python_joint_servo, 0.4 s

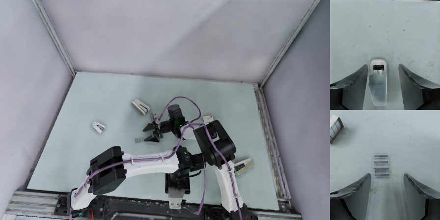R joints 31 134 76 24 -68 -34, 345 81 35, -22 95 -21, 97 23 3, 49. L joints -70 124 97 -66 12 107, 138 -82 44, -21 -3 -98, -6 100 -1, 45. Camera -84 -28 938, 54 2 -84, 7 -100 2
right.servo_j([0.549, 2.335, 1.319, 0.415, -1.188, -0.587])
right.gripper.move(0.049)
left.servo_j([-1.224, 2.169, 1.685, -1.150, 0.210, 1.876])
left.gripper.move(0.045)

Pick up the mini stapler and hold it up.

right.servo_j([0.557, 2.335, 1.314, 0.417, -1.185, -0.571])
right.gripper.move(0.050)
left.servo_j([-1.225, 2.145, 1.675, -1.134, 0.211, 1.874])
left.gripper.move(0.046)
